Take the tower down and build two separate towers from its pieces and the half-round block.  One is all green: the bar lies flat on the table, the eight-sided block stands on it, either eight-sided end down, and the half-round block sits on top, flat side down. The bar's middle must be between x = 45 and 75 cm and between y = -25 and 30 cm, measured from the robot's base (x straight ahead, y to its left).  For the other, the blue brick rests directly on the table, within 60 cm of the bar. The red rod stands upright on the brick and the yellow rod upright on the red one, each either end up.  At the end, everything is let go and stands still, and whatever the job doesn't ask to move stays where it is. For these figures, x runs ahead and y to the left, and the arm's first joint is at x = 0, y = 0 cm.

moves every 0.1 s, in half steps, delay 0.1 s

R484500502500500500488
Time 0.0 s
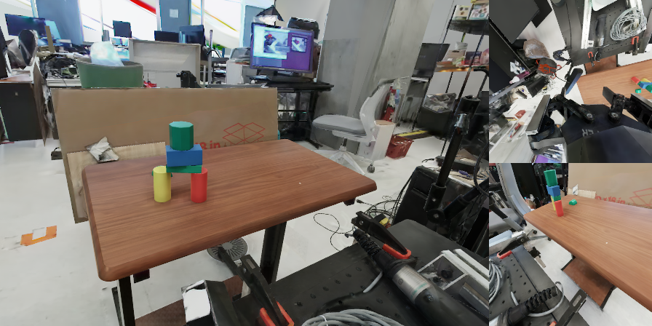C524 R581477343514596522405520477084e597421211

R470502503500500500488
R436504507498496500491
R404508512499492502500
R371512520495484505500
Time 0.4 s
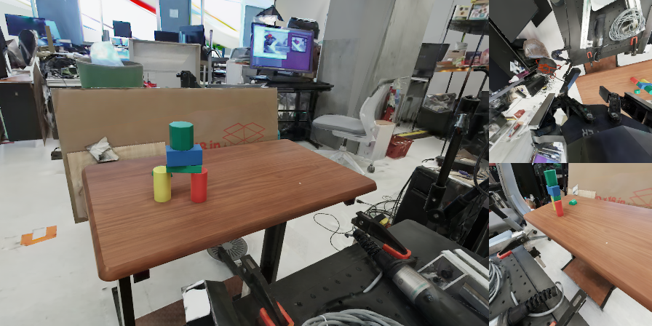C524 R577477343515596522405520475072e597420212

R350514525493478506500
R339518530491472506500
R335522533489470507500
R333528533487468505500
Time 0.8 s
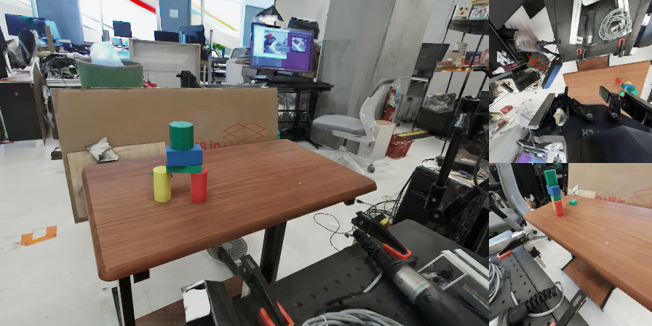C524 R554481345509597521409517461072e598414221

R333534533485468506500
R334540535484466504500
R336546534484466504500
R338554536484464504500
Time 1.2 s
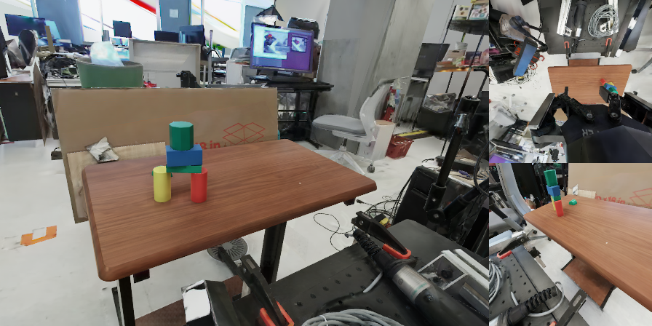C524 R531488347505599516417513446072e593407237

R338560536484462504500
R342566535484462504500
R343572533484462504500
R347580532484462504500
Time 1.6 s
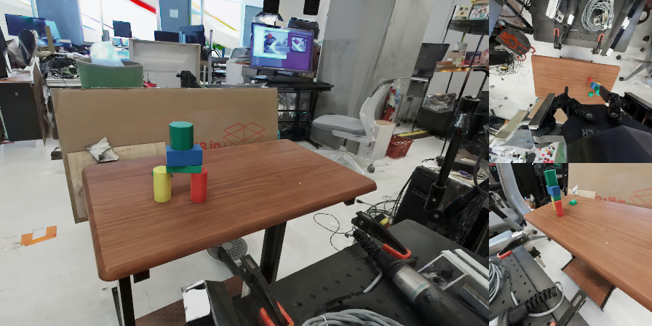C524 R509498350502599510427509432072e583403254

R349588531484464502500
R355596530484464502500
R359604531486466501500
R375602529488472503500
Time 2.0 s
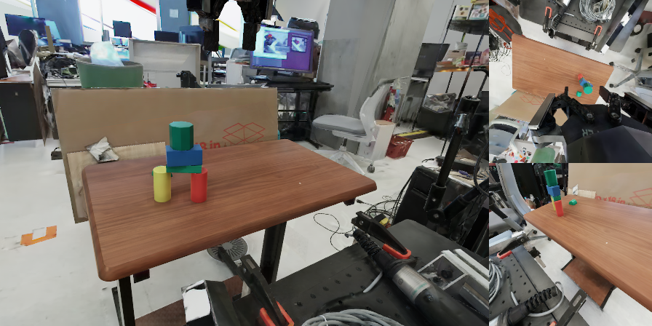C524 R493510352502600505439505421072e572403269

R391596528490478502500
R418576525494486501500
R438556523499490502500
R460528522500492502500
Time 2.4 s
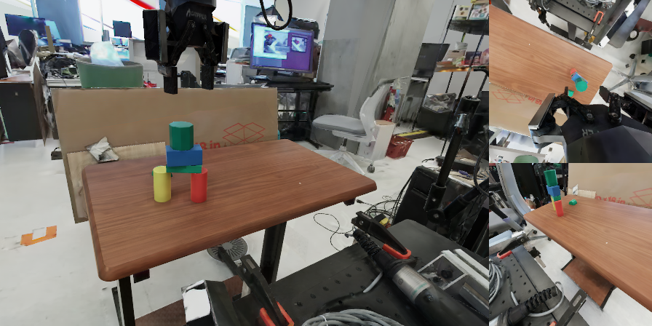C524 R479526353501600499446500416072e561408283

R475506518502494501500
R485492516504494501500
R489488515504494501500
R491488512504496501500
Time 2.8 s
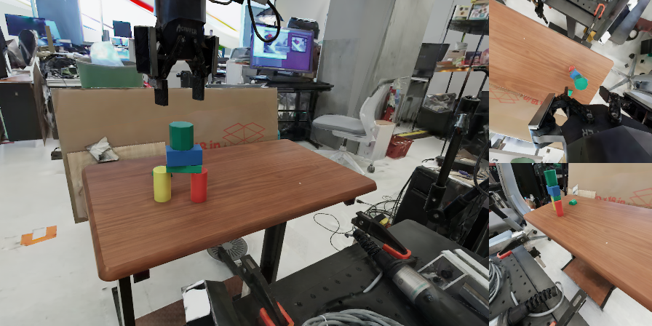C524 R476529354501600498447499416072e558410287

R492490510
R494492508
R495496505
hold
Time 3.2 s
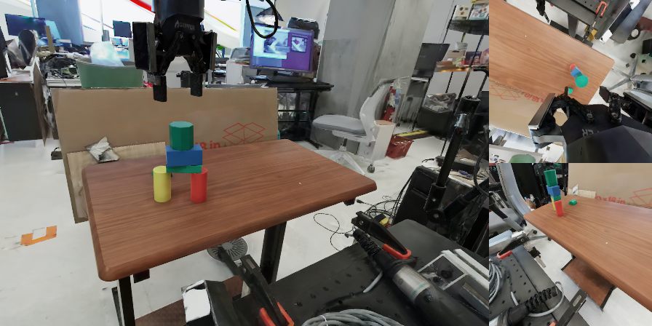C524 R475528355500600500448500415072e558410287

hold
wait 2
R503514495500488500500
R508524492500474500500
R508546490500458500500
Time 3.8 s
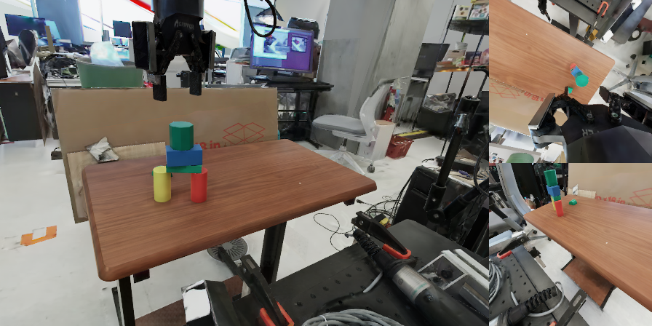C524 R475528356500600500451500413072e558410287

R510562489500448500500
R510566491500460500500
R511564493500478500500
R509550496500490500500
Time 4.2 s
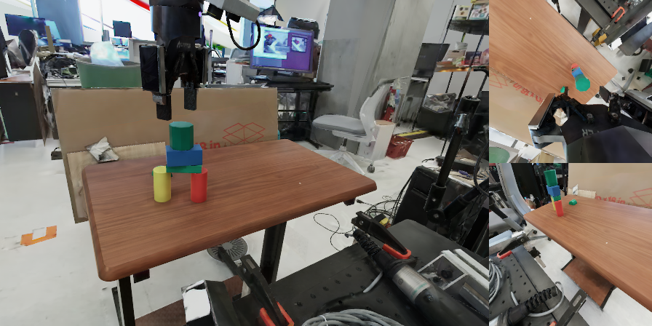C524 R475536355501600500471500404072e556412289

R510536498
R510524498500498502485
R510516498500500502485
R512510497500500502489
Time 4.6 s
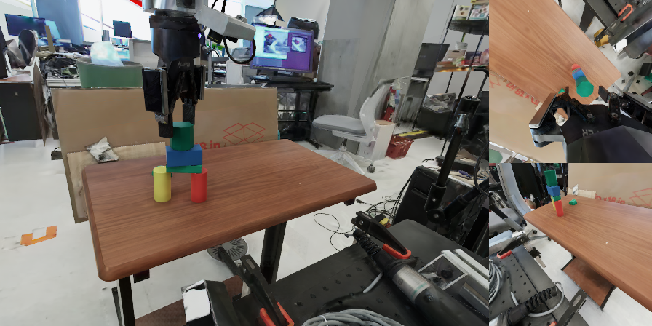C524 R474542355501600500474500404059e554414292

R512506497
R512502497
R511502495
R511502495
R511502495
R511500495
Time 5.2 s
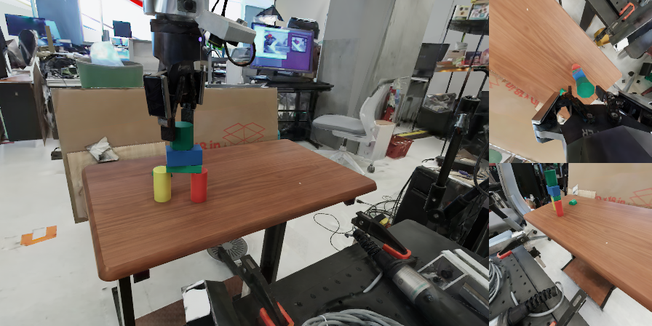C524 R475543355500600500474500403057e554414292

R509498496
R505496497
R503494497
R503492497
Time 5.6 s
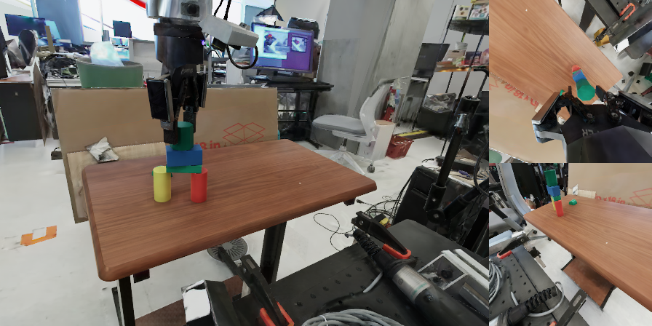C524 R476543354500600500474500404057e554414292

R502494500
R502496500
hold
hold
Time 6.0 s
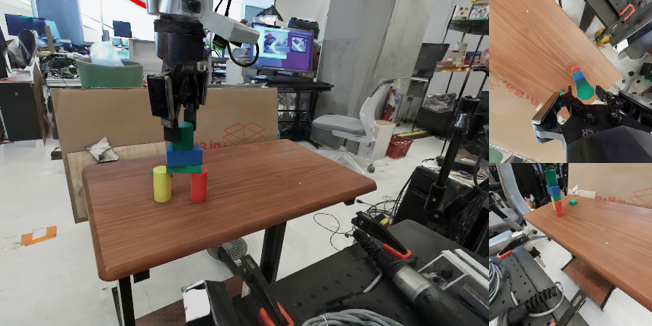C524 R476542354500600501474500403057e555413292

hold
hold
R500502500498500499460
R500500500498500499460
R500500500498500499460
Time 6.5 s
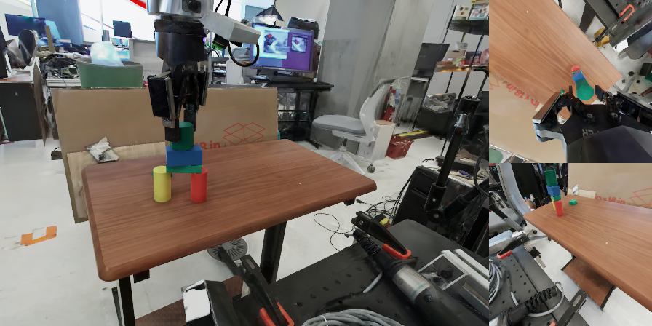C524 R476542354500600500474500404044e555413291

R498500500498500499460
R500484500498500499463
R500468502498500499463
R521454518500498500463
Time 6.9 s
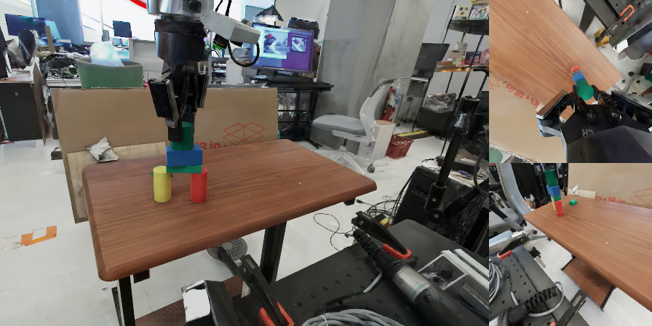C524 R476542354500600500474500403038e556413291

R537446534500496500490
R572462561498488500490
R599484580498482500490
R616518592496476501490
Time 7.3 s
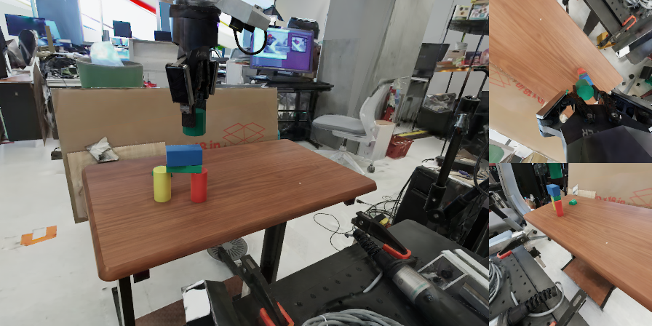C524 R484536362501600502480502402038e559411291

R625546594496474501490
R615574588497474503490
R601596587497472505490
R577616574499474504490
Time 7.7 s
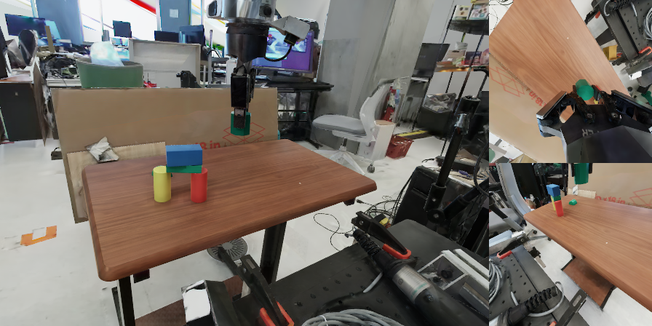C524 R505543377502600500493500400038e562413297

R558628564499478504490
R531620546501484504490
R512604534501490504490
R496576528502494501490
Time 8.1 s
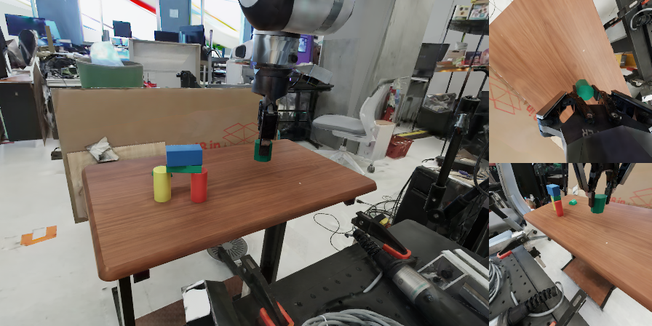C524 R515560382501600498502498400038e562419306

R489554525
R487536524
R489526523
R490518521
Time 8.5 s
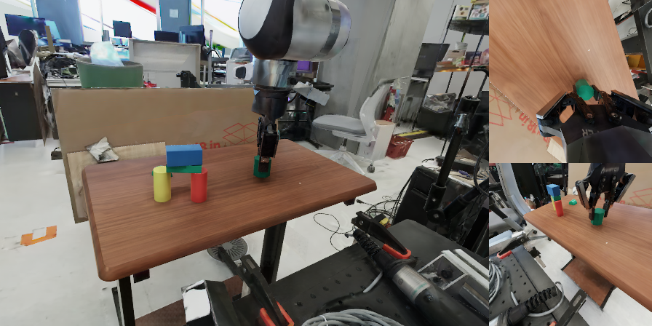C524 R514567383501600498504498400038e561423311

R490512521
R492510520
R492508520
R492508518
R492508518
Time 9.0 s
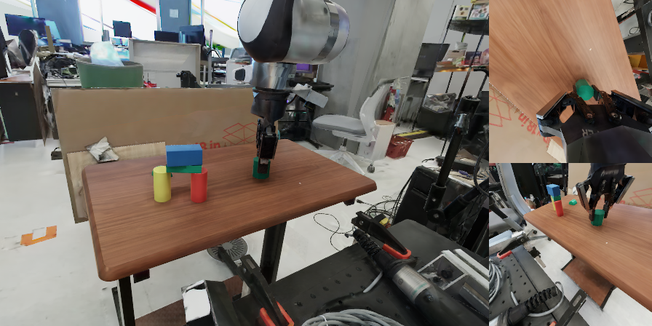C524 R514567383500600498504498400038e561423311

R493508516
R494508510
R497506505
hold
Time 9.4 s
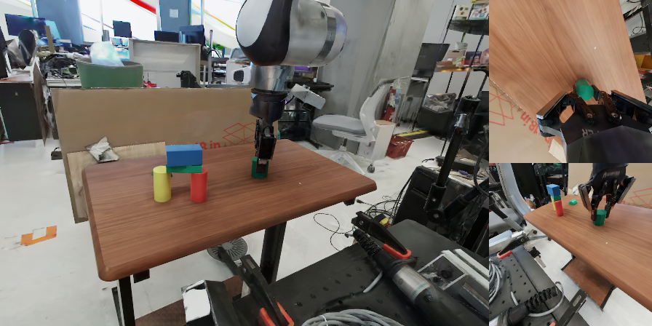C524 R513568385500600500504500400038e560424312

hold
hold
hold
R501500498500502500525
R501500498500502500525
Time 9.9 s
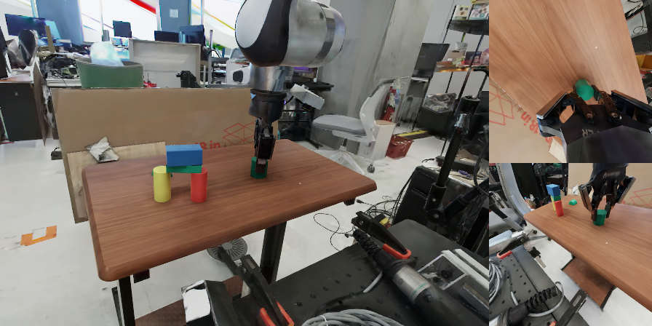C524 R513568386500600500504500400038e560424312

R501484498500502500525
R501468498500502500517
R495434495500498500510
R491402488500496500500
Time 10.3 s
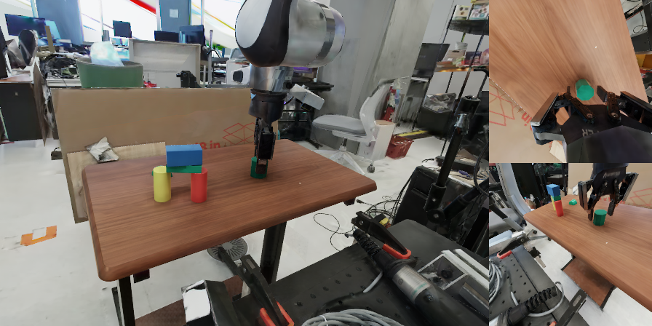C524 R513568386500600500503500400062e560424311

R469374462498486500500
R448358434498480499500
R422368405496472499500
R411388385496470499500
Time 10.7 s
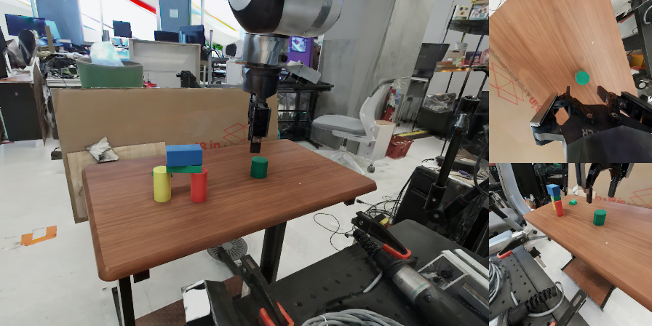C524 R507554385500600502508502400064e561419305

R404418372496468499500
R403442367493468497500
R408466372493472497500
R414482378495476497500
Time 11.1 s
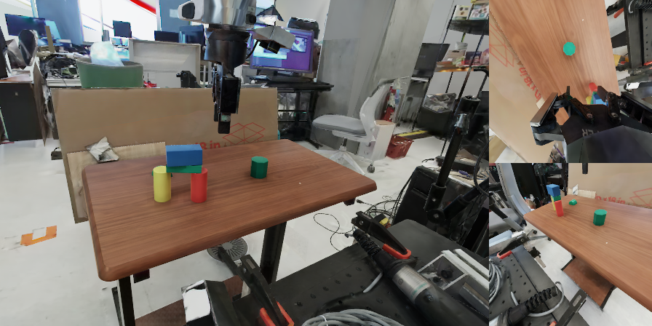C524 R489542369499600502524502403064e559414296

R436504404495484497500
R457518424497490497500
R483534455497494497500
R499548478
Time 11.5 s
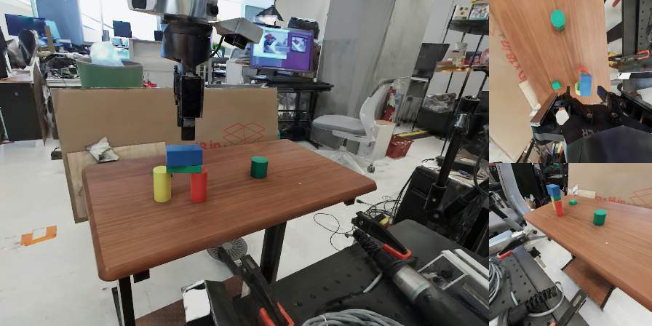C524 R477543356500600501532501405064e556414293

R506548490
R507542496
R505528497500500500485
R505518497500500500485
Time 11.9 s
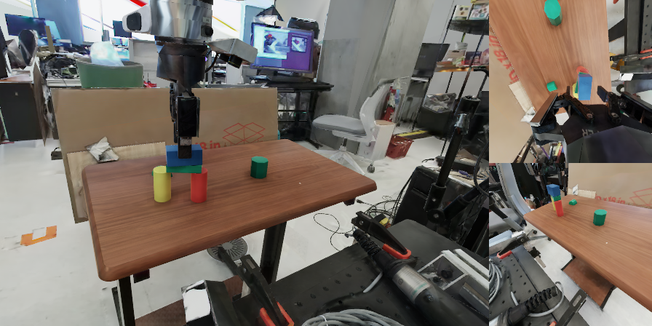C524 R476550354501600500533500406062e554416296

R505506497500500500488
R505500497
R506496499
R504494499
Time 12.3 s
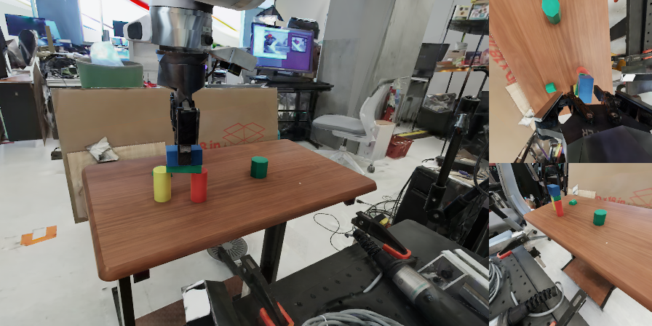C524 R476552354501600500533500406049e553417297

R504494499
R504494499
R504494499
R506494499
R506494499
R503494497
R503496495
R503496495
R503498495
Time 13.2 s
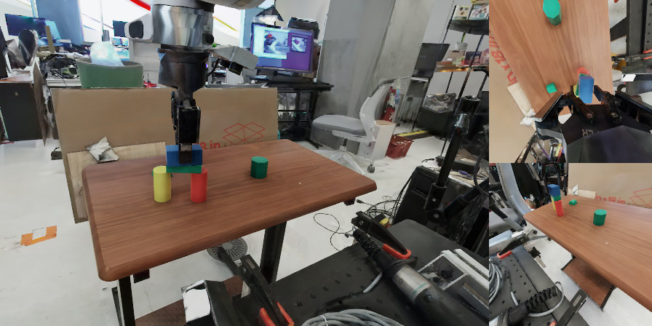C524 R477551354501600500533500405049e553416297

R501498496
hold
hold
hold
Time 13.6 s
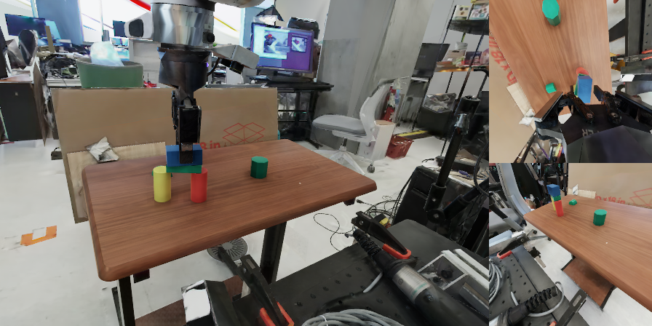C524 R477551354501600500533500406049e554416297

hold
hold
R500502500500500500460
R500502500500500500460
R500502500500500500460
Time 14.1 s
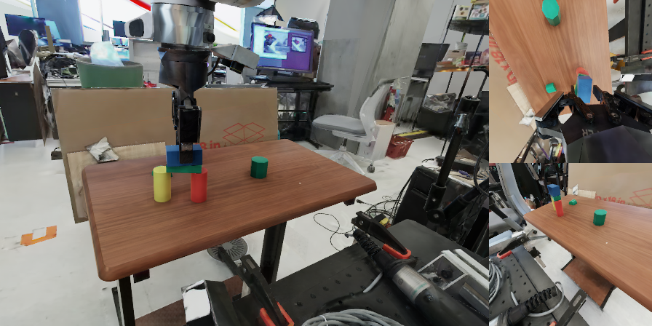C524 R477551354501600500533500406036e554416297

R498500500500500500465
R500484500500500500472
R500468500500500500472
R520446506500502500472
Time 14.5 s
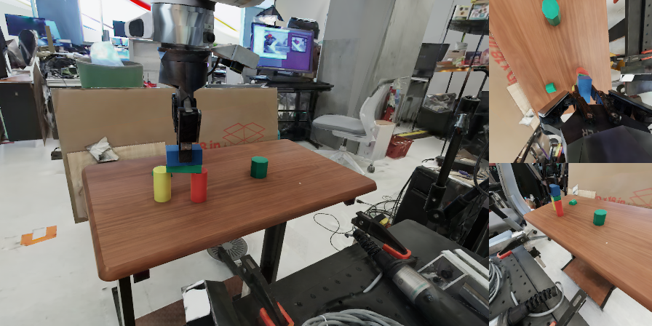C524 R477551354500600500533500406029e554416296

R543430506
R587448510498506499490
R622470512496508499490
R641522512496512499490
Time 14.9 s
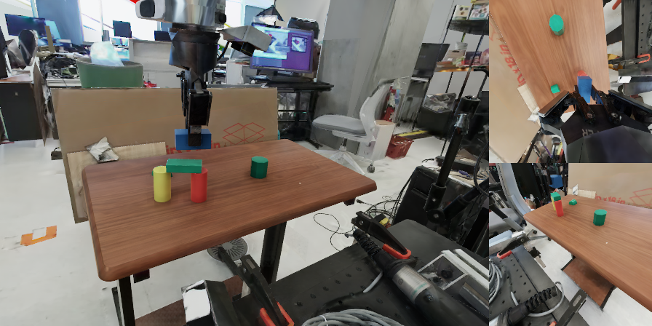C524 R485543357500600502531502405029e559412293

R642564512496512501490
R609600509497512503490
R577620505497510503490
R539612501497506503490
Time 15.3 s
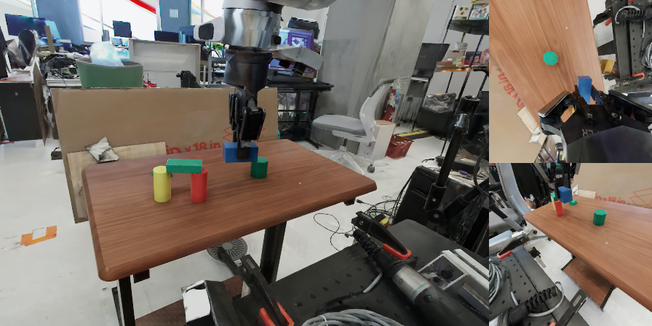C524 R503552359501600501525501403029e563411293

R514600505
R498576509
R494558512
R491540514
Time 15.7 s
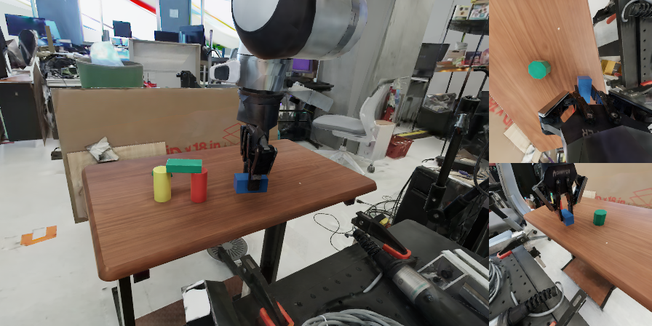C524 R508566358500600499525499403029e561415300

R492528516
R490518517
R490512517
R490510517
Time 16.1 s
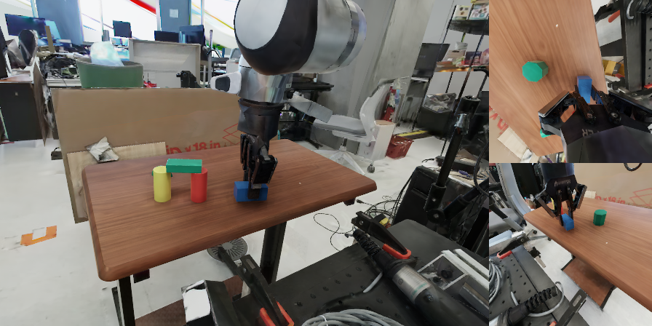C524 R508568358500600499525499403029e560417302

R490510517
R490510517
R490510517
R489510515
R492508510
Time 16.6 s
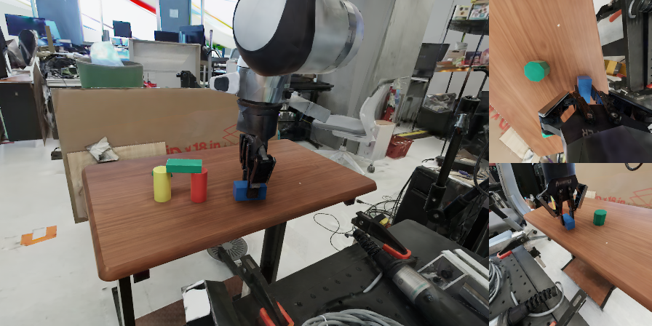C524 R507569359500600500524500403029e559417303

R497506505
hold
hold
hold
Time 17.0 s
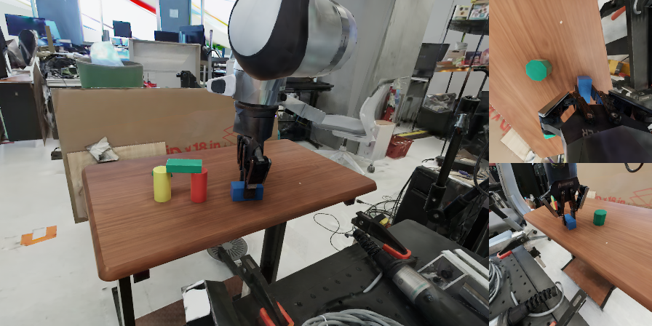C524 R506570360500600500523500403029e558418304

hold
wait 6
R503498497500500500525
R501498498500500500525
R503482497500500500534
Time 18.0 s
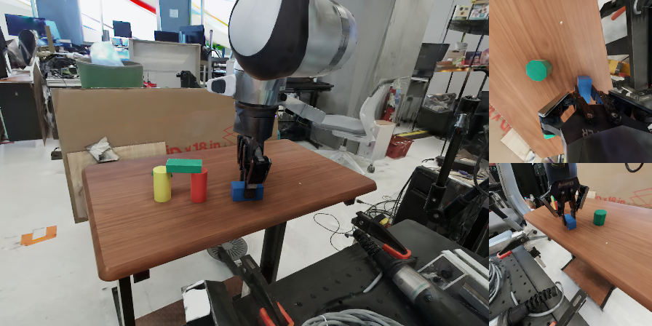C524 R506570360500600500523500403037e558418304

R501466498500500500526
R495432497500502500517
R490400494500504500508
R461372484498508500500
